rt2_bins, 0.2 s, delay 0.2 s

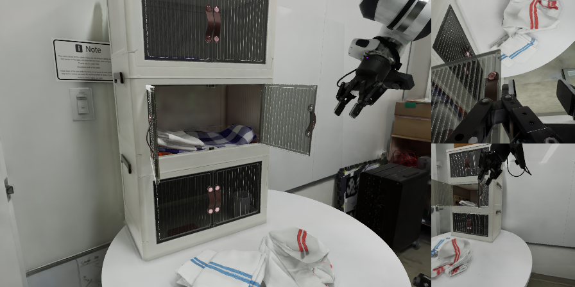R 466 -209 439, 16 56 -81, -97 24 -2, 50. Camera 48 490 524, 82 -53 -23, -55 -84 0

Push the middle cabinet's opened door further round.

1 128 128 128 128 128 128 106
